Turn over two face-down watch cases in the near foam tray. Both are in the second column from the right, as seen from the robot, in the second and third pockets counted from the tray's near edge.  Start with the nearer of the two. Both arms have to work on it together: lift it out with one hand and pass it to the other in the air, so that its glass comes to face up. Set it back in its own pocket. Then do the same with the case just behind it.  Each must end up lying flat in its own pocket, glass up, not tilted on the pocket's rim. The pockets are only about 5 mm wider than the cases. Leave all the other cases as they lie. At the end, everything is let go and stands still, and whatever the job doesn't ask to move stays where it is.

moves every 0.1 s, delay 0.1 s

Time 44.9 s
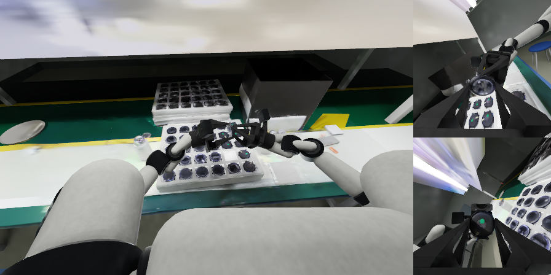C546 R516586347405478524492587549048e603583260 L517587345597495525524549416048e425594256

R500499500500500500515
R500500500500500500510
L501497500
L501497500
L501497500
R506501499 L501498500
R511502497 L500498500
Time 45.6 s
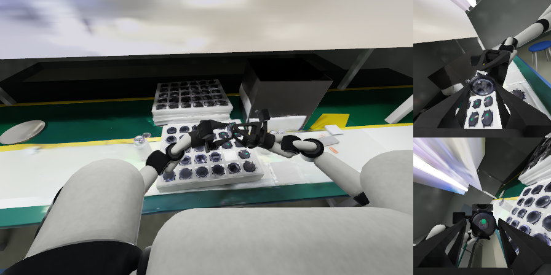C546 R516586347406476523491586550062e603582259 L516587345597495525524549416048e424593257

R518501496 L499499499500501505500
R520500495 L498500499500502511500
R528499495502499492500 L496502498499504519500
R534499493504498486500 L495504498499505524500e473464519
R542500497507498478500 L497507499499506527500e475459525
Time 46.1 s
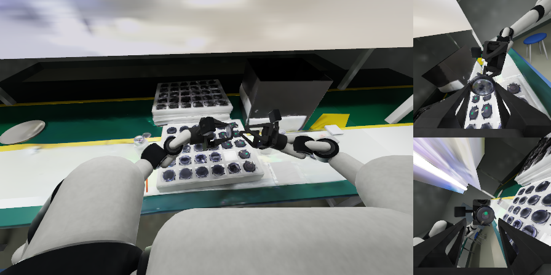C546 R530586346404485523500585553062e609574257 L515588346596516522511551415048e419586261

R543502498508497474500 L499510499499506529500
R543506503507497472500 L502512499499506530500
R541508507507497471500e509470502 L503512501499507530500
R541511515508498471500e506471508 L504513503498507529500e504470536
R540509522509499472500 L506511505499506528500e510471539
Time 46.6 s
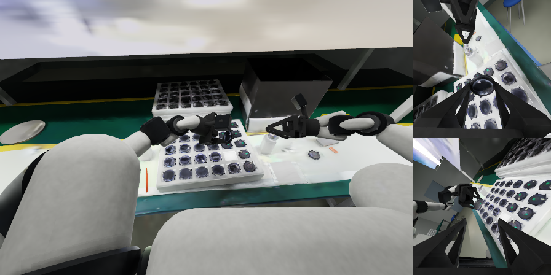C546 R551587349406528520534567566062e617556257 L516596345577563510475544414048e416571275

R534505524509498474500 L505514508499505529500
R529500527509498477500 L507514507499506528500
R520497523507499484500 L508516506499506528500
R512492520506499490500 L508518506499506528500
R504496510503499495500 L509519506499506528500
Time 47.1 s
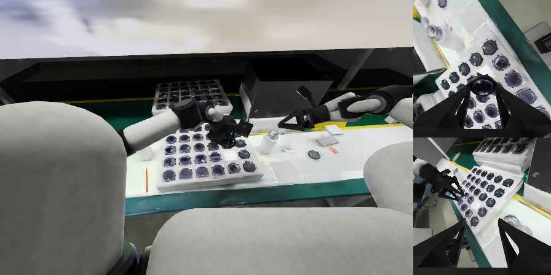C546 R564591359421557523552543574062e617546263 L518608348535594502449521417048e427560293

R501498503 L509520505499505528500
L508520504499504522500e538475528
L507520503500504516500e533478521
L503518505501502509500
L503517503
